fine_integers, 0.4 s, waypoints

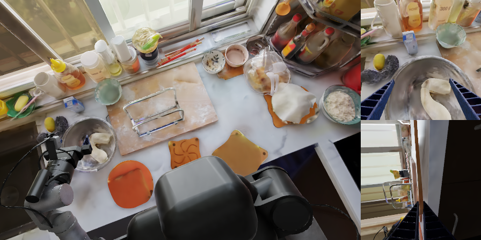R -5 -254 26, 98 0 -17, -17 0 -98, 9. L 435 323 164, 77 -22 -60, -25 -97 2, 103. Camera 132 -9 1065, 22 -10 -97, -39 -92 0
-514,-25374,2617,-13337,13418,-11227,923,43488,32326,16383,26759,-3281,13306,10340

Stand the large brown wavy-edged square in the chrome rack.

-698,-25295,4417,-12998,13014,-11472,0,43488,32325,16383,26759,-3281,13307,10340
